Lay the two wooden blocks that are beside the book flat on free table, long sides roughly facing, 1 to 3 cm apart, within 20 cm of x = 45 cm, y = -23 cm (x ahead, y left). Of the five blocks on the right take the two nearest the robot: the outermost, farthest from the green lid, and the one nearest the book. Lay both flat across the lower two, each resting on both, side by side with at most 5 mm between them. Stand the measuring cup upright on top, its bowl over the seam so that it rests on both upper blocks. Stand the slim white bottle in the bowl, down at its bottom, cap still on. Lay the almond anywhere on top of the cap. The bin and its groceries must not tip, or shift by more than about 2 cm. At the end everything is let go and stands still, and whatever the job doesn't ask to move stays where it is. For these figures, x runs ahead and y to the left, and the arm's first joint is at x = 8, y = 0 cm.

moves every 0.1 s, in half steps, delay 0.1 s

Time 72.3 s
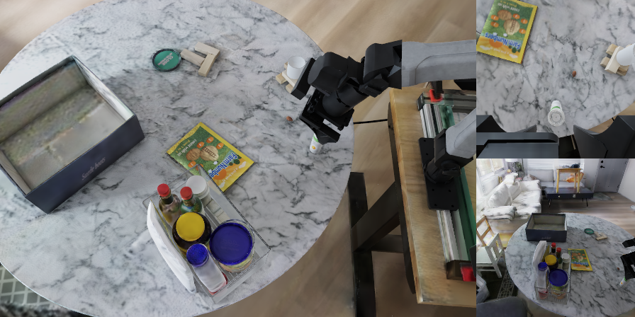C562 R551702372467593516545500590067

R492538510498498495500
R492534512498500495500
R492532512
R492532510
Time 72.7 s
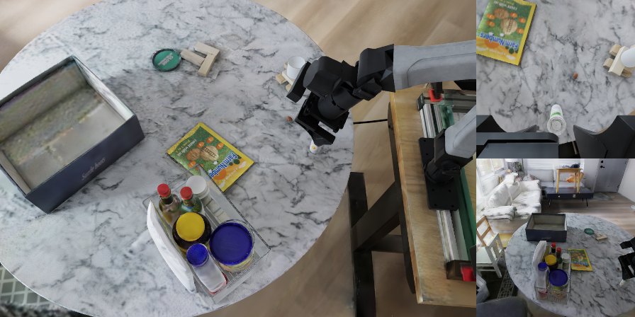C562 R550705373467593516545500589067

R493532508498498495500
R494528507498498495500
R497522508
R498520505
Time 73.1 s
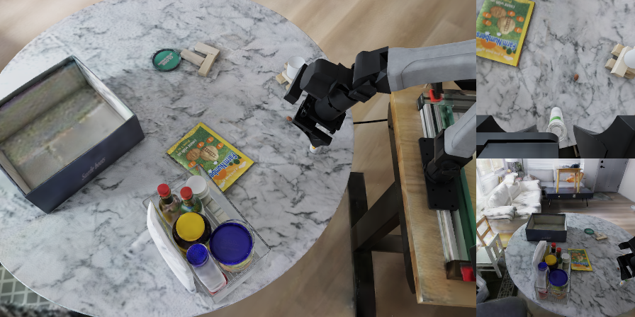C562 R549707373468593516545500589067

R498518505
R498518505
R498518505
R500514504
R499508503
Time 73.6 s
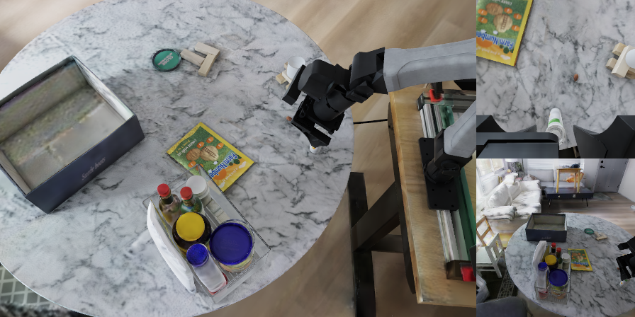C562 R549709374469594516545500589067

hold
hold
hold
hold
